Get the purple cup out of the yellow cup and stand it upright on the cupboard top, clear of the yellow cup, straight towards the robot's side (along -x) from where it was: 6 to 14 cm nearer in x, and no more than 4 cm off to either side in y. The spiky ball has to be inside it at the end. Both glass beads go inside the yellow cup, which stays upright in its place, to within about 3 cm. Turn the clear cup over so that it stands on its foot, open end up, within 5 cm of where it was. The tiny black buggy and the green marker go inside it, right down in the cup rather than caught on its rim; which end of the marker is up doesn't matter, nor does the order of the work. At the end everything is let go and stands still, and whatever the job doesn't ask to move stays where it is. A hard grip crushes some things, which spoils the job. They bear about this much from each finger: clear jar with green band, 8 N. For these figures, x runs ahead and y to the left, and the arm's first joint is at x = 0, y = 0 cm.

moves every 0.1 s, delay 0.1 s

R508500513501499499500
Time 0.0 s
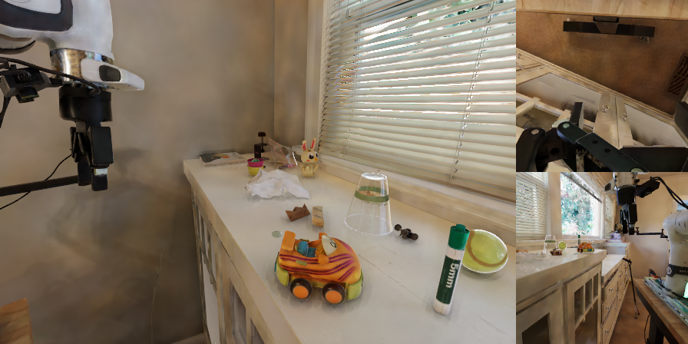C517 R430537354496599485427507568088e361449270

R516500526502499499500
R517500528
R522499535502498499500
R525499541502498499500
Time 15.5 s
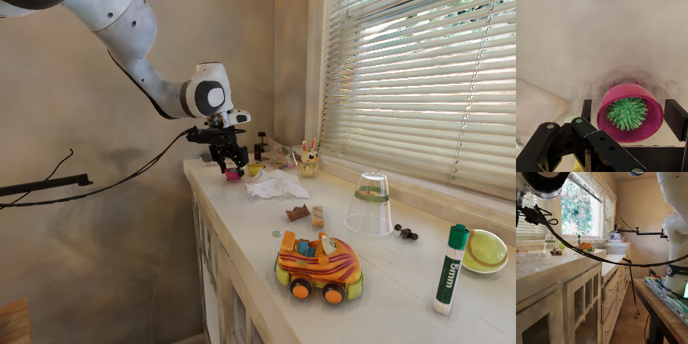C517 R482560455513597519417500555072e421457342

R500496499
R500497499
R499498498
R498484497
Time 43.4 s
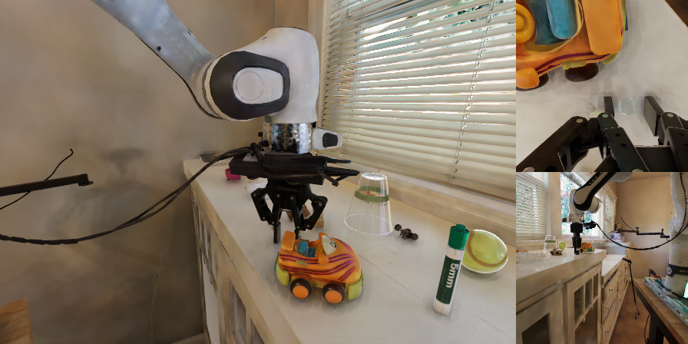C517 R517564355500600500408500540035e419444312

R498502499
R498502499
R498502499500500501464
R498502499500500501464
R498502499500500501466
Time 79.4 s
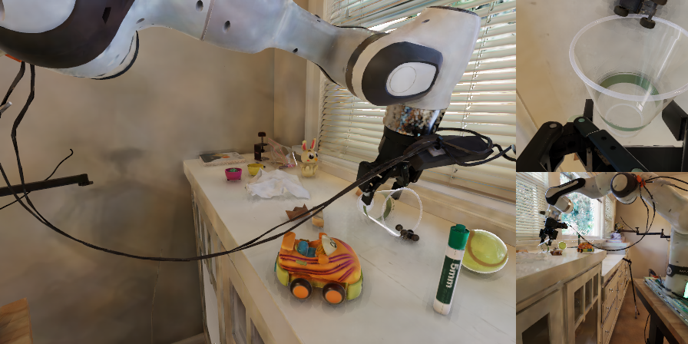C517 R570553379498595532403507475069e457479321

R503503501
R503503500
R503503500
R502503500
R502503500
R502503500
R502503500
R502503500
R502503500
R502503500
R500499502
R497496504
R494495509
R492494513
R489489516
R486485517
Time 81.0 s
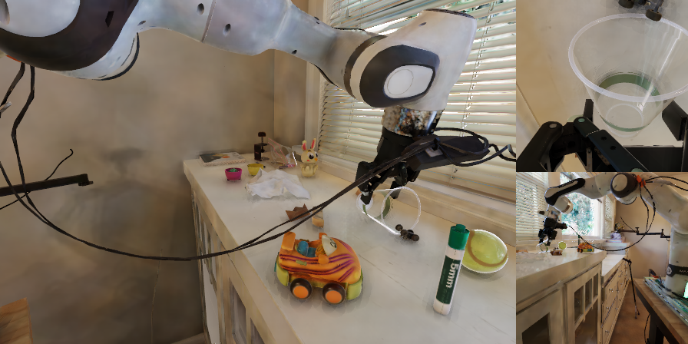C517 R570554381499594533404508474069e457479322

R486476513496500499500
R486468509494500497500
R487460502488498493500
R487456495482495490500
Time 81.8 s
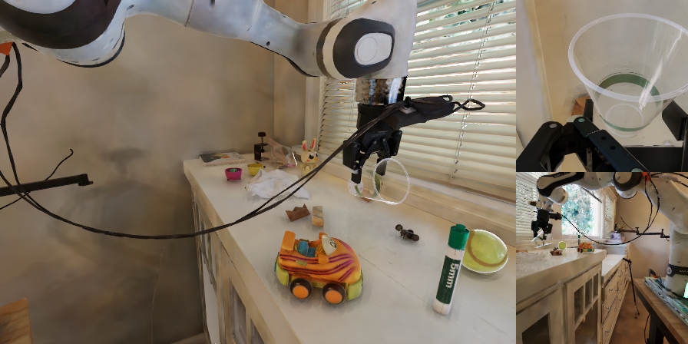C517 R567543388510598516409515461069e451473328

R483488480476493486500
R482488478477493486500
R482486478477493485500
R482485477477494485500
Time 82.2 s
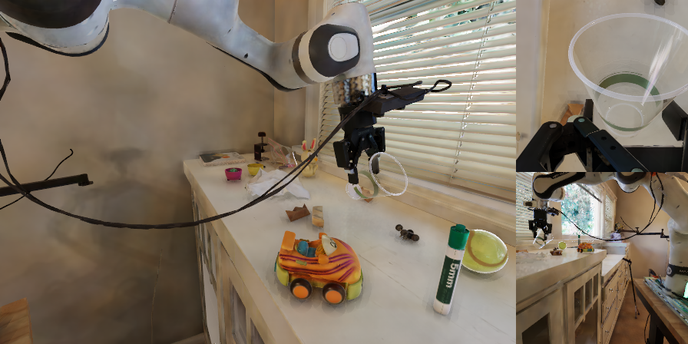C517 R565544387523597496417517447069e445469332

R481484477478494485500
R481484478478494485500
R482483478479493485500
R482483478479493485500
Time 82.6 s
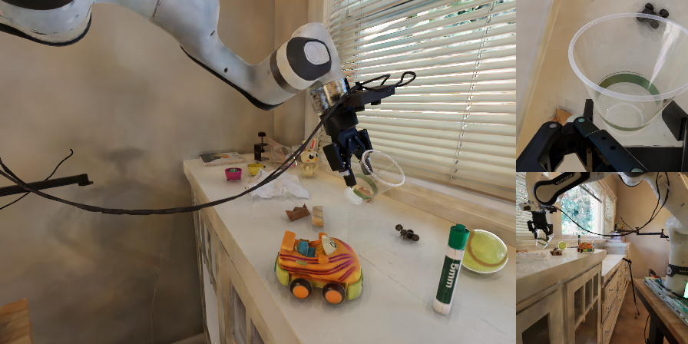C517 R562544386538590478426516435069e438464336

R483483478480493484500
R483482478480493484500
R484482478480493484500
R484482478480493484500
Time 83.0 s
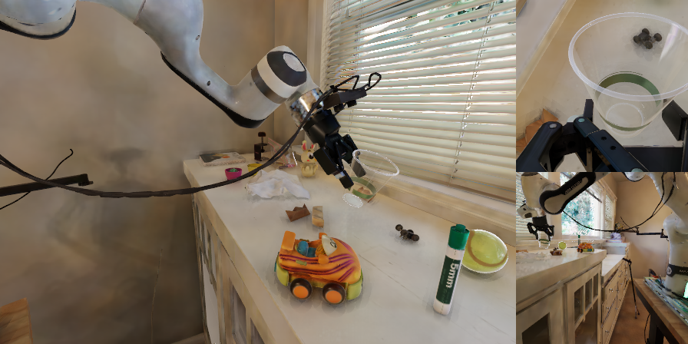C517 R560544384553577465435510424069e433461338

R485481479481493483500
R486481480482492483500
R488483481487495487500
R491486483492497490500
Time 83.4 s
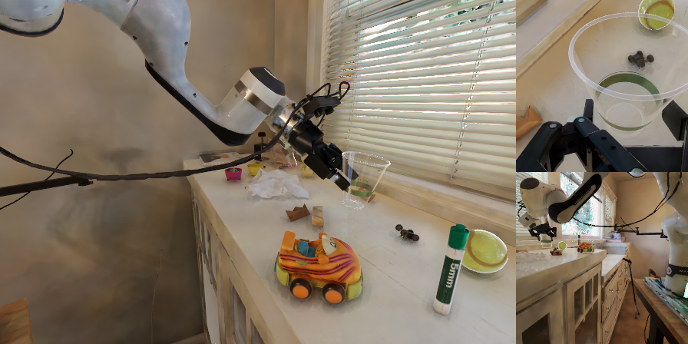C517 R557544382567560456445501417069e428460340

R494487483496499492500
R497487484497500492500
R497486485498500493500
R498484487499501494500
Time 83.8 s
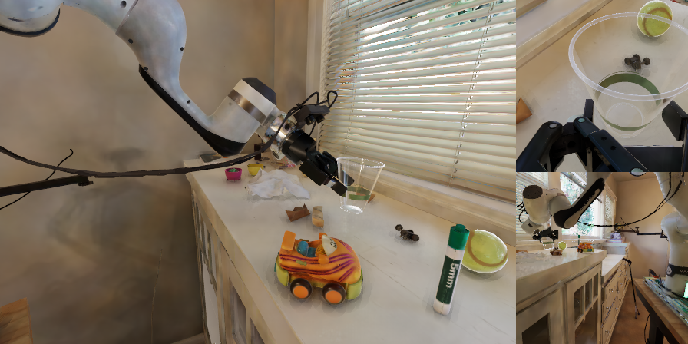C517 R555547381571554455448497415069e426459341

R499482489501501495500
R500480489501502495500
R500479489501502495500
R500479489501502495500
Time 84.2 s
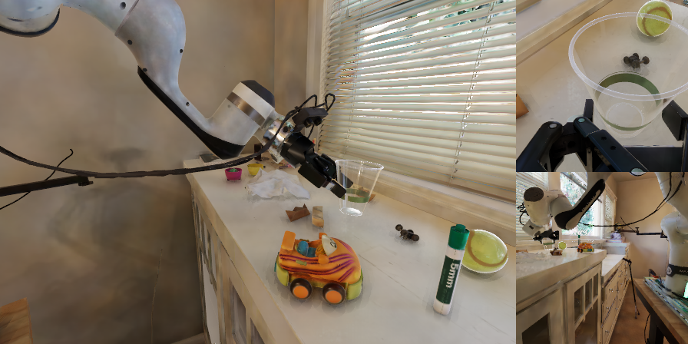C517 R555547380572553455449497414069e426459341

R499482490501502496500
R497487492501502497500
R496492495
R497497497
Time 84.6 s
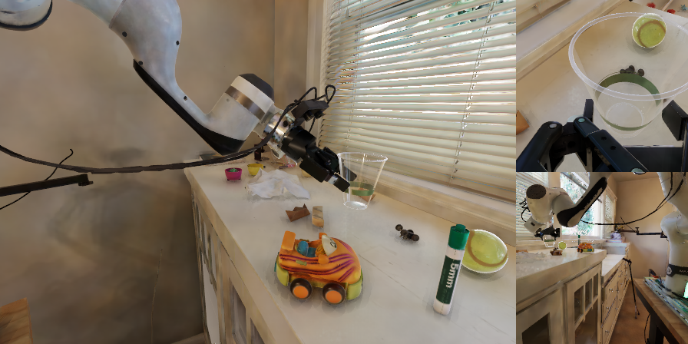C517 R555542378573551455448500415069e425457340

R498500499
hold
hold
hold
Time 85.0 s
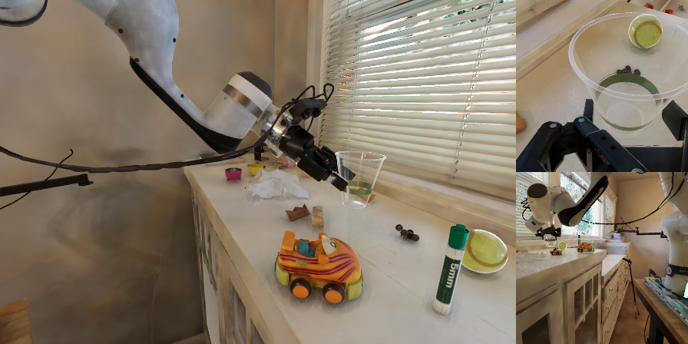C517 R554542377573551455447500415069e424456339

R502501501
R503501501
R503501502
R503501502
R503501502
R503501502
R503500502
R502500502
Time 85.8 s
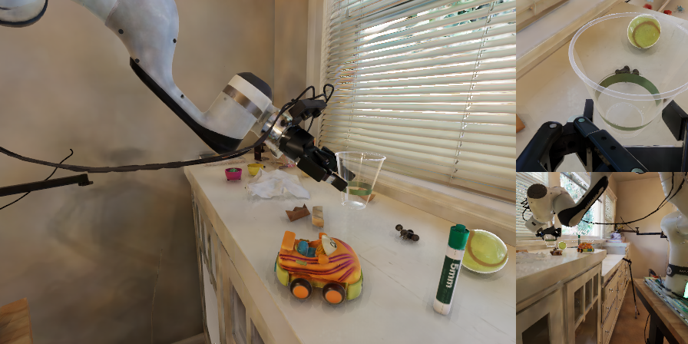C517 R554543377573550454447500415069e424457339

R502500501
hold
hold
hold
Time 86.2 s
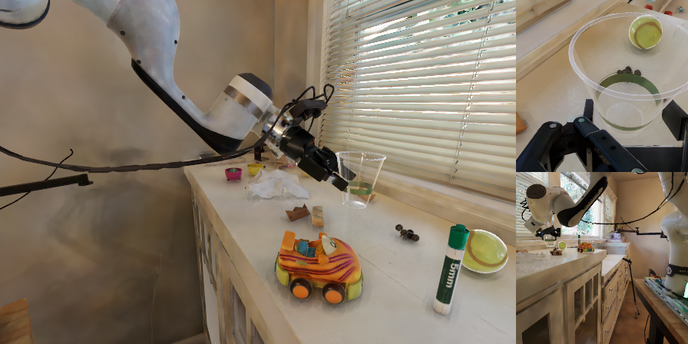C517 R555542378573550454447500415069e424457340

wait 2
R501509500501500499500
R502516501502500498500
R502516502503499498500
R502518503503499498500
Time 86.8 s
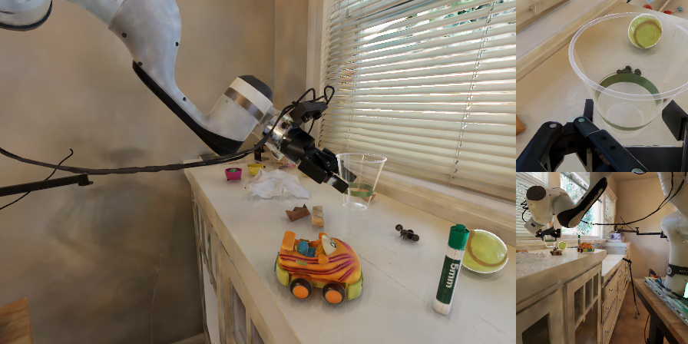C517 R555545377573549453446501416069e425458341

R502517504503498499500
R503516504504498499500
R503515504504497499500
R503512504504497499500
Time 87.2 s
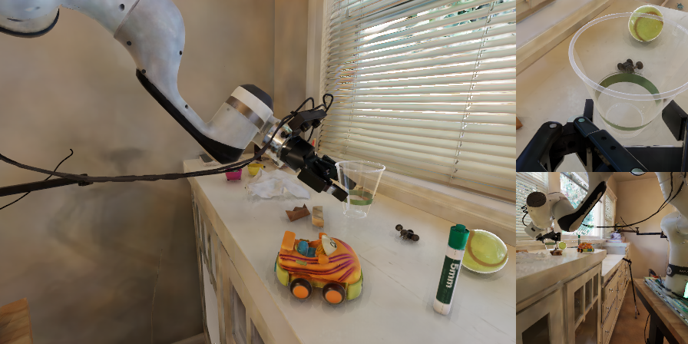C517 R555548377574548453445503416069e426459342

R502511503503497500500
R501511503503498500500
R500511503502498500500
R501512503502497500500
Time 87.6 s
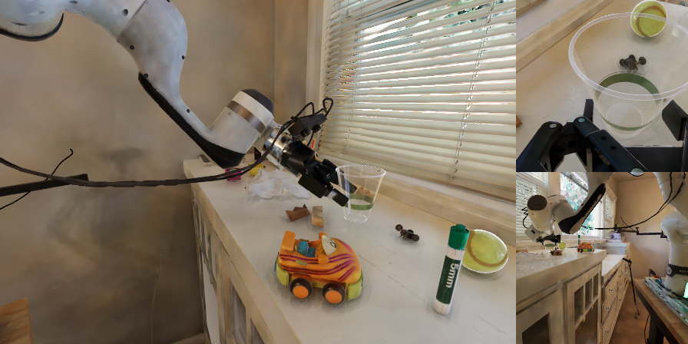C517 R556551377574548454445504416069e427460343

R501509504502497501500
R500507504502497501500
R501504503503498501519
R501503503503498501519
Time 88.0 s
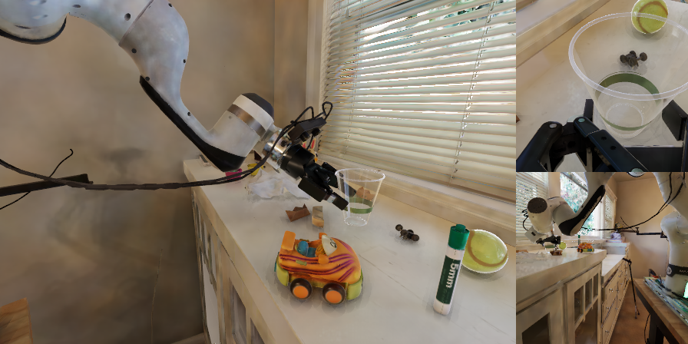C517 R556553377575548454446504416071e427461343

R501503503503498501517
R500503503503498501508
R500503502
R499502501
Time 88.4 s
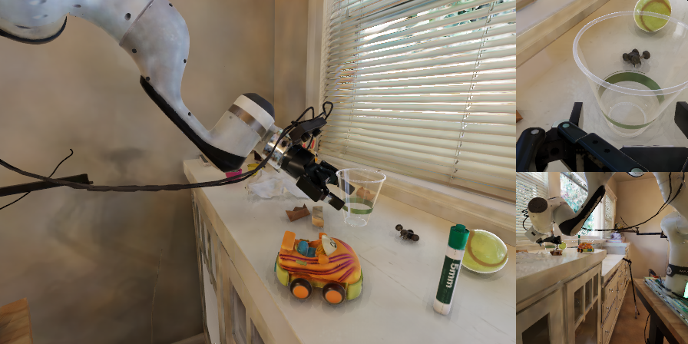C517 R556553378575549455446505416088e427461343

hold
R498500499
R498500498
R498500498
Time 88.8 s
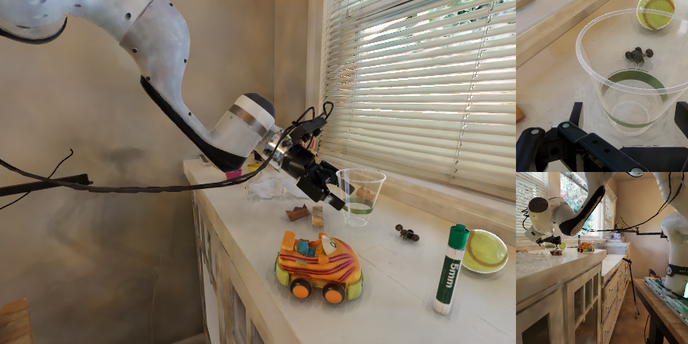C517 R556553379575550456447506415088e427461343

R498500498
R498500499
R498499499
R498499500
R498499500
R498498500
R499498500
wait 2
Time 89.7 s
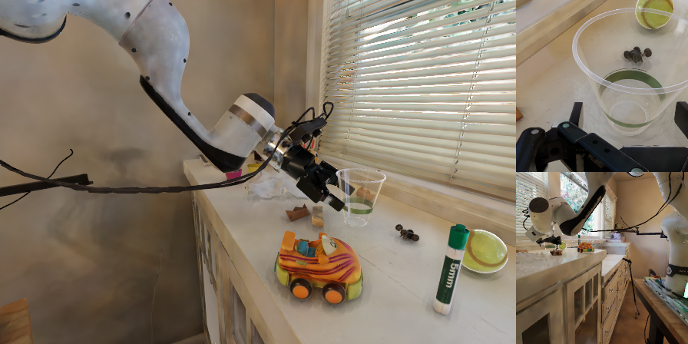C517 R556553378575550456447506416088e427461343

hold
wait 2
R489494506
R479488513
R465477521502501500500
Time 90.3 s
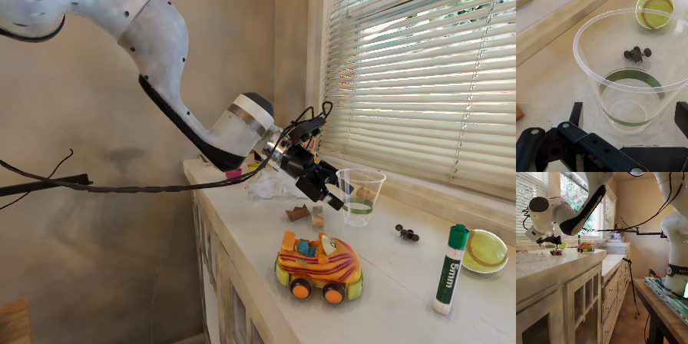C517 R555553379575550457447506415088e426460342

R455467524504503501500
R464464513510508503500
R478464501516511504500
R493467490519513506500
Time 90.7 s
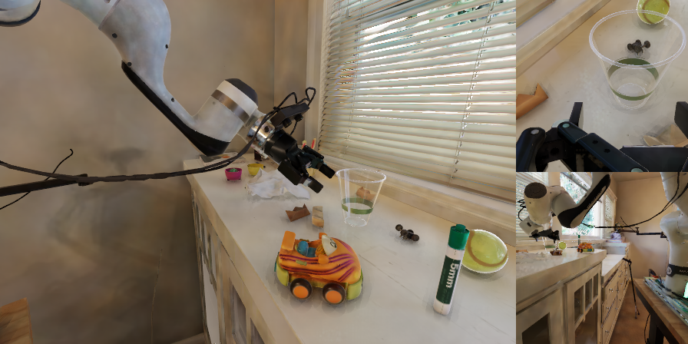C517 R546545387575553460446512416088e421455340

R502470484521513506500
R505473485522513507460
R506474490522511507460
R506477495520509507460
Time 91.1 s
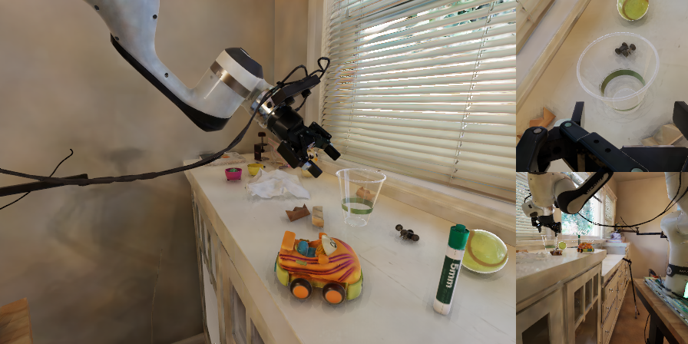C517 R546534382566566463433528431076e419450332

R506479499518508506462
R505487502526521497471
R504494505535536488480
R503500507540546483489
